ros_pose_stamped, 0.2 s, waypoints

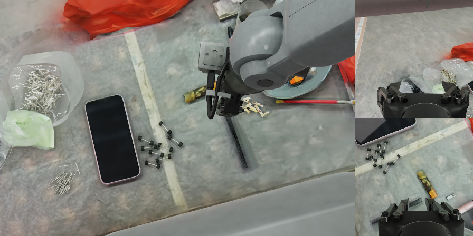R 317 -157 49, 1 13 -99, 94 -35 -3, 36. L 291 331 220, 77 -21 -60, -25 -97 2, 89. Camera 110 -20 1092, 19 -5 -98, -26 -97 0
right_pose: {position: {x: 0.3167, y: -0.1569, z: 0.0494}, orientation: {x: -0.820, y: -0.568, z: -0.043, w: 0.050}}
right_gripper: {position: 0.0365}
left_pose: {position: {x: 0.2913, y: 0.3311, z: 0.2201}, orientation: {x: 0.887, y: -0.108, z: 0.444, w: 0.067}}
left_gripper: {position: 0.0894}

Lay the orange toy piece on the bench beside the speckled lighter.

right_pose: {position: {x: 0.3107, y: -0.2002, z: 0.0555}, orientation: {x: -0.896, y: -0.441, z: -0.030, w: 0.039}}
right_gripper: {position: 0.0369}
